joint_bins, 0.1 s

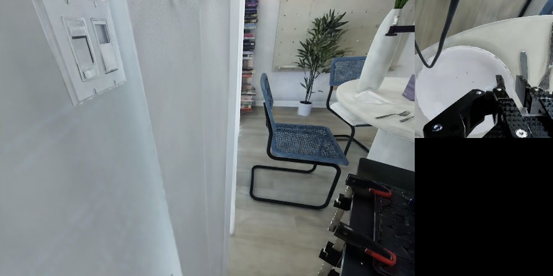R joints -96 32 7 -99 -3 130 41, 668 4 134, -1 2 -100, 66 76 1, 17. Camera -488 285 433, 69 51 -52, 58 -81 -2

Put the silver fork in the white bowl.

139 135 123 138 122 130 140 94
